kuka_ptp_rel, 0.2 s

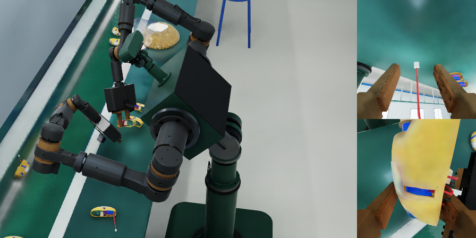R joints 67 80 144 114 122 -27 99, 411 -57 136, -21 45 -87, 42 84 34, 36. L joints -61 91 24 -84 41 -55 68, 443 -25 77, -34 -36 -87, 75 -66 -2, 33. Base. Camera -48 1417 1331, 13 -78 -61, -99 -16 0

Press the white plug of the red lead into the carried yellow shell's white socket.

R: GRIP(28.9)
L: PTP_REL {A1 -0.14, A2 0.00, A3 0.05, A4 -0.57, A5 0.15, A6 0.98, A7 -1.24}
L: GRIP(20.0)
